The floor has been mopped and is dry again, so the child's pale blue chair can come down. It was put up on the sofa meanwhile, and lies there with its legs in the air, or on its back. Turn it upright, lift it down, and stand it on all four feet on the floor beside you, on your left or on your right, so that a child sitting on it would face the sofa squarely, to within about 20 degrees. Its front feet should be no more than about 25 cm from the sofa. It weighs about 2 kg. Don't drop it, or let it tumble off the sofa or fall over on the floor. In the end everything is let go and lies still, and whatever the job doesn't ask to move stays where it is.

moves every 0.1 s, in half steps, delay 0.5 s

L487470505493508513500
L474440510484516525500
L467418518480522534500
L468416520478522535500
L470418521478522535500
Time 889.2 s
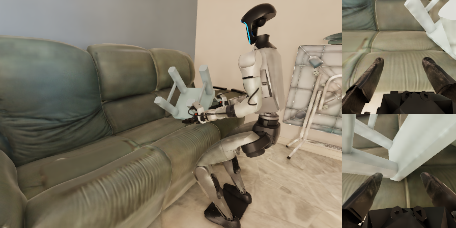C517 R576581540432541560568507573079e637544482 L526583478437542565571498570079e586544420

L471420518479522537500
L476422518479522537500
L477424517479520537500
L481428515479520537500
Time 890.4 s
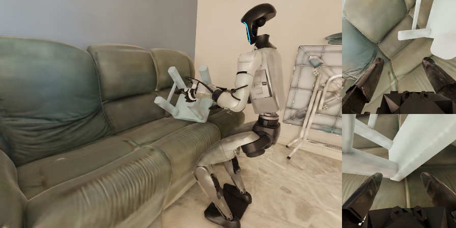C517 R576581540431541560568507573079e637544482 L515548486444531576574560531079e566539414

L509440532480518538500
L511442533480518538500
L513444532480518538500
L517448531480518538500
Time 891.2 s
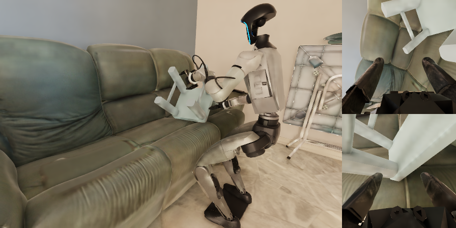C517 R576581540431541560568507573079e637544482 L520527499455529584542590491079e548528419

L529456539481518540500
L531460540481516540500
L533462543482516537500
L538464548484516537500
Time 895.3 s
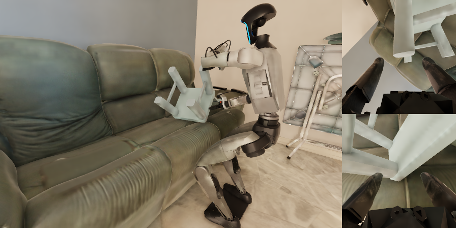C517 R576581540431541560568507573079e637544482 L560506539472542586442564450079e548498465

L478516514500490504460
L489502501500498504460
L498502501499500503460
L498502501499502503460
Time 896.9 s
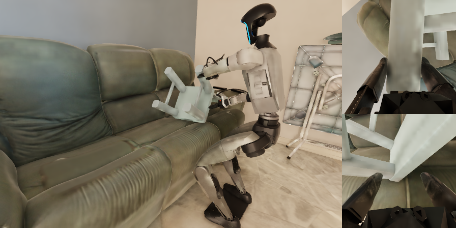C517 R575579540430544557566508575079e637544483 L549518540454529584459577451060e550511463

R488484500496494500500 L460544428514492476490
R491488500 L477534454506494483490
R494488501 L482532460505496484490
R495488503498498501500 L483534461507498484490
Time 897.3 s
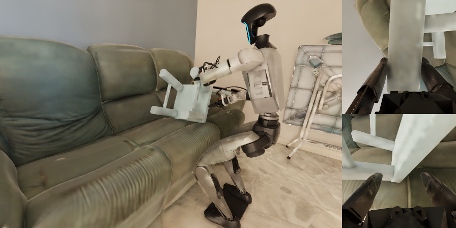C517 R573577539428545553563509577079e637544484 L540521528451524584471586459059e544517451

R495486503500496500500 L480536456509498483490
R496490505 L492526473504498486490
R497490504 L496524480500500488490
R495490503 L496524480501500490490
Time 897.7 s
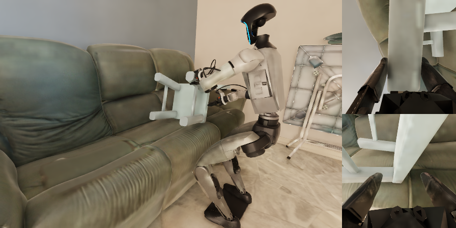C517 R572575539427547549560510579079e637544485 L533526518450520584480592466058e543523438

R495490503498498501500 L495526478502500487490
R497492504 L496524480500500488490
R497492504 L497524483500500488490
R497492504 L499522482501498490490
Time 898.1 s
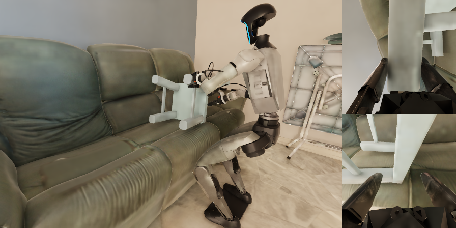C517 R571574539426548548559510580079e637544486 L529529512449518584485594471058e543525431

R498492505 L499524482501498490490
R498490505 L500522484501500490490
R497492504 L503518489498500492490
R499496503 L505516493498502492490
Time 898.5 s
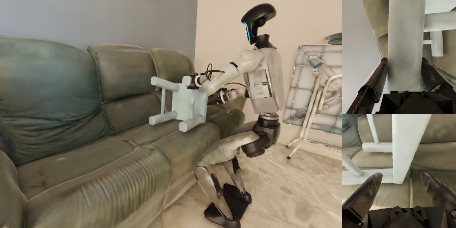C517 R571574538426548547558511581079e637544487 L527531509449516585487596474058e544525427

L506514494496502493490
L507514496496502493490
L507512496496500493490
L507514496496500493490
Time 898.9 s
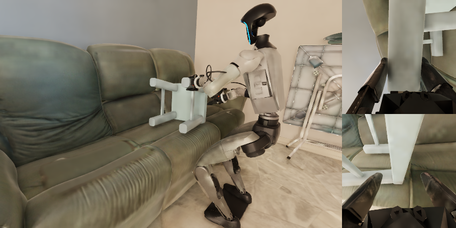C517 R571573539426548546558511581079e637544487 L526532507448515584490597476058e545526425

L507512496497500495490
L508510498
L507508501
L508506502
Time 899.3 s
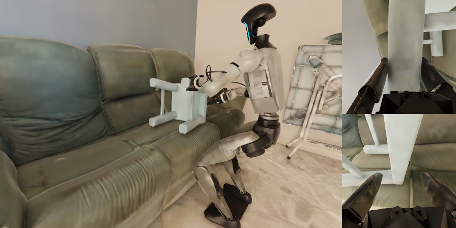C517 R570572539425548547558511581079e637544487 L525533507449515585490597477058e545526424

L508506502
L508504502
L505504502
L505504502
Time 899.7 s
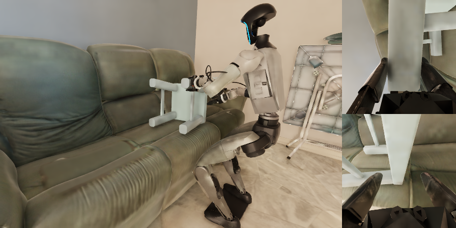C517 R570572539426548547558511581079e637544487 L525533506448516584491597476058e545526424

L505504502
L503504501
L503502501
L503502501
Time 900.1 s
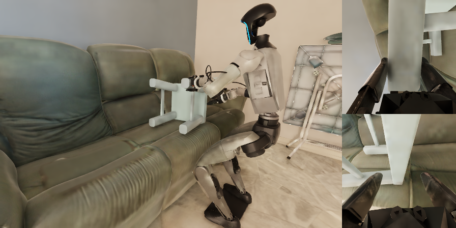C517 R570572539426548547558511581079e637544487 L525533506448516584491597476058e545526424

L503504501
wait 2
R479514507505500504500 L497508495503502496490
R458528512511502508500 L493512488504502495490
R446542514514504508500 L492516486506502494490
R447548511516504507500 L492516486506502494490
R447548511516504507500 L490516485506500494490
R447550511516504507500 L490516485506500494490
R470538503509502504460 L493510492
R494526494503500498460 L496508497
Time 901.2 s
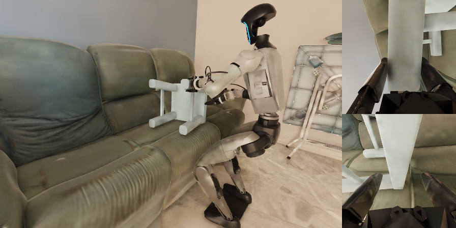C517 R566574541424543549558511580079e633544489 L524534504448515584493597478058e546526422

R504512491501498497460 L494508497
R496502493502498499460 L495508496
R496502493502498499460 L496510497
R496502493502498499460 L496508497
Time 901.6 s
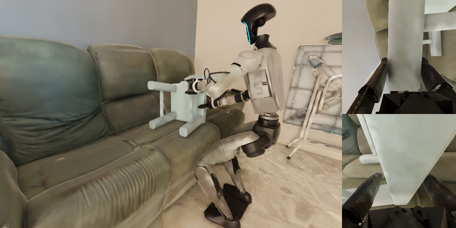C517 R555581545423533555560507580071e622543493 L523537502449513585495598481058e547527419

R496502493 L496508497
R487478484510498492490 L473504476506498490490
R477454476518498488490 L451500456514498483490
R467432470525498484490 L437496444519498476490
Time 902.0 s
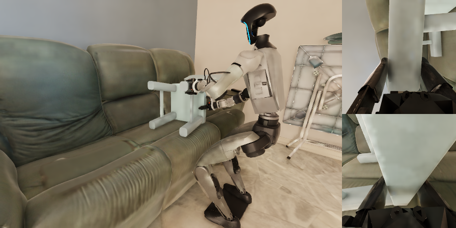C517 R555583545424533556561507579045e619542494 L523537502449513585495598482058e547527418

R464434481525496491490 L440494453515492482490
R454420482529492495490 L430494447515482482490
R448412481534490495490 L425498439516478480490
R443400475539488492490 L417496429520476478490
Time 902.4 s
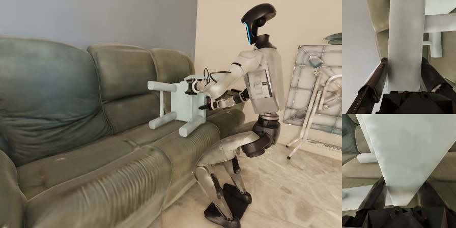C517 R556582542426536557562503579046e620543492 L523536500454512588498599485058e547525416

R435396474540484494490 L416498427520472478490
R433396473540484494490 L419504428519468476490
R437404473537484496490 L425506434518468479490
R435404470537482496490 L430510431518468479490
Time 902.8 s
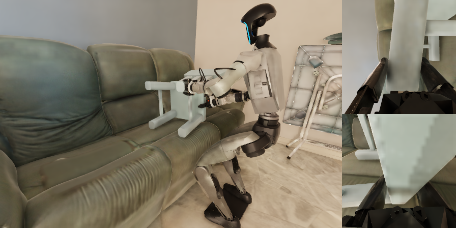C517 R553576539429537560561491579047e622544488 L518535494456509589508600494060e548522409

R433404466537480498490 L432516428518466479490
R440412469534482499490 L441514434514468481490
R440416462534480499490 L446522432516468480490
R438414454537478500490 L448530423518468479490
